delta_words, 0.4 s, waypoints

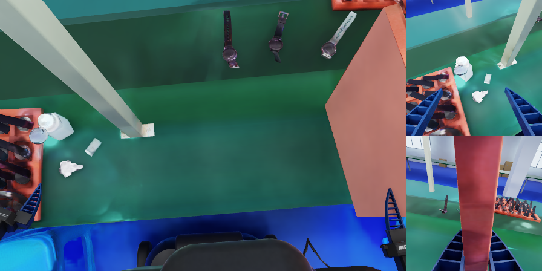R 385 697 10, -17 13 98, 97 -14 19, 24. L -426 801 37, 24 56 79, 95 2 -30, 102. Camera 1040, 0 98 18, 100 0 0

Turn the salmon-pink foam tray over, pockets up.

R right 5 down 22 near 4 tipaway 2 ccw 1 tipright 16 close 24
